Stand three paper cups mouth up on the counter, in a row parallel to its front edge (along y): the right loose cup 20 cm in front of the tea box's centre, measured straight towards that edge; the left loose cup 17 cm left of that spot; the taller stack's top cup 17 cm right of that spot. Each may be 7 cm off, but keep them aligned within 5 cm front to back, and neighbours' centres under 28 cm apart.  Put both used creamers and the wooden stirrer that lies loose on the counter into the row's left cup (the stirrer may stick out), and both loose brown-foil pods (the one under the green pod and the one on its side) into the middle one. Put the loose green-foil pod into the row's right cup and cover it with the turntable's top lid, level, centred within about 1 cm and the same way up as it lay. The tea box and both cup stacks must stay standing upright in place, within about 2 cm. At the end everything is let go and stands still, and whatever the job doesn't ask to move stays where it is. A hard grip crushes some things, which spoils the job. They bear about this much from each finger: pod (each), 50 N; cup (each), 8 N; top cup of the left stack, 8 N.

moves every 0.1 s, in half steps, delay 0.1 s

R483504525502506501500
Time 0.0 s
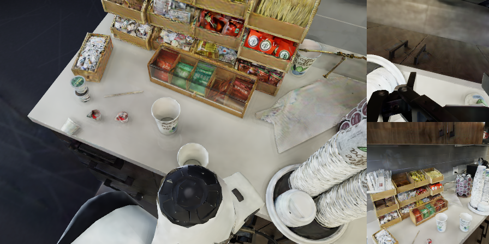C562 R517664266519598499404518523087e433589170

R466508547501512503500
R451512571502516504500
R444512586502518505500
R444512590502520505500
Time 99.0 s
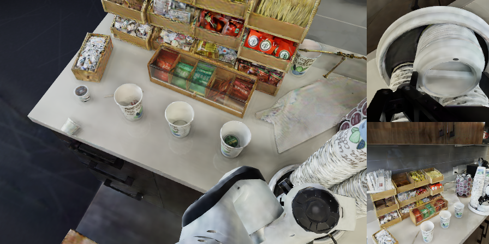C562 R576696288530593521444500583082e474574224

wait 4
R493480496
R491458492
R465424492
R440398489
R421400501
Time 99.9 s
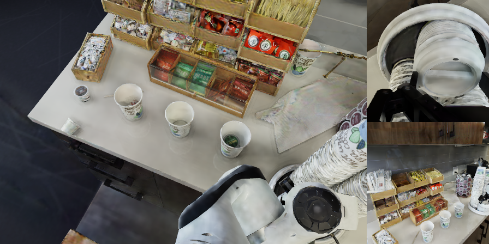C562 R575691288531593521444500583082e471573222

R410412513
R408440528
R413464540
R421478545
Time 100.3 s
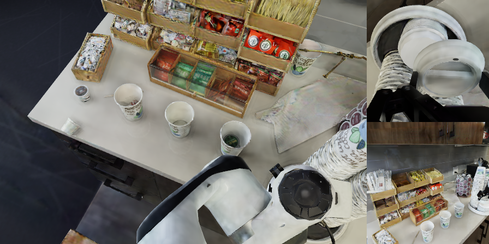C562 R565679293530592523443499582082e460572215

R428484549
R436486551495502502490
R442486554496504500490
R447486557496504500490
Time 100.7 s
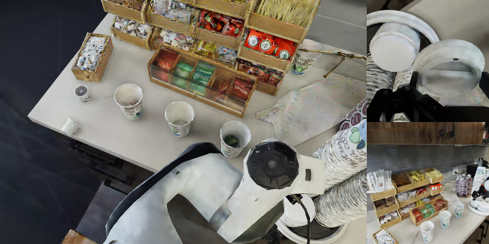C562 R555677303530593523442498582082e456572214

R451484562494504499490
R457486568494504499490
R462488571494504499490
R468494576495504502490
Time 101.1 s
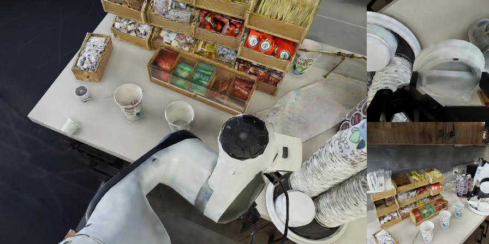C562 R546675313530592523442498582082e455572216

R472500578495504502490
R477504577495504502490
R483506571495504502490
R488506562495504502490
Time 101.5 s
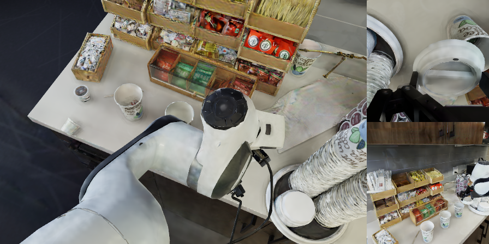C562 R540674325530592523442498582082e457572220

R495504541495504502490
R499502534493504501490
R499500527494504499490
R499500527494504499490
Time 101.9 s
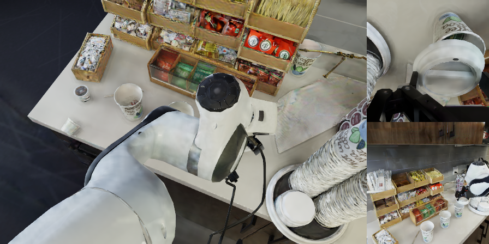C562 R538675331530593523443498582082e460572223

R498500524
R497500521
R498500520
R498500520
